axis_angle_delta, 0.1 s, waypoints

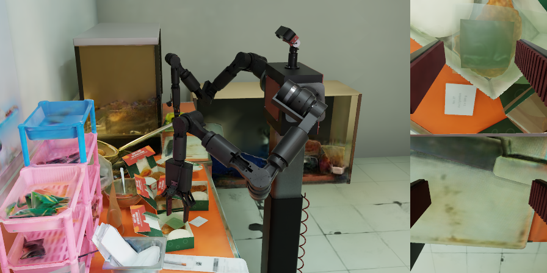R 442 -434 128, -1 0 -100, 1 -100 0, 86. L 476 460 67, 5 -4 -100, 79 -61 6, 66. Camera 508 1778 859, -10 -93 -34, -99 10 0

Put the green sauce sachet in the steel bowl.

right position: 0.0 0.0 0.0
left position: 0.1 0.0 -0.2; rotation: -0.48 -0.88 0.00 0.6; gripper: 6.6
